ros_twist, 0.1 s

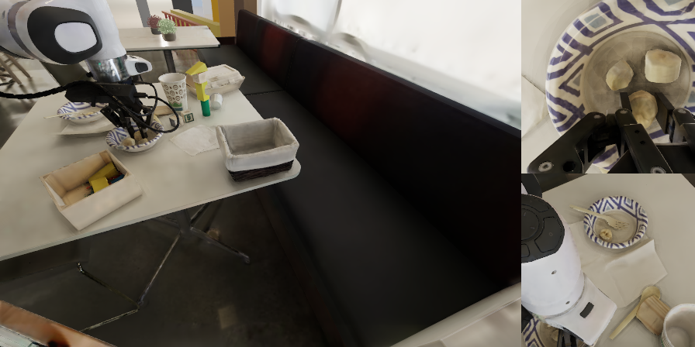R 538 -23 17, 0 0 -100, -31 95 0, 29. Camera 113 -508 381, 71 17 -69, 27 -96 3

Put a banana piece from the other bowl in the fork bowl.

twist: {linear: {x: -0.016, y: 0.001, z: 0.036}, angular: {x: 0.00, y: 0.00, z: 0.00}}
gripper: {position: 0.029}
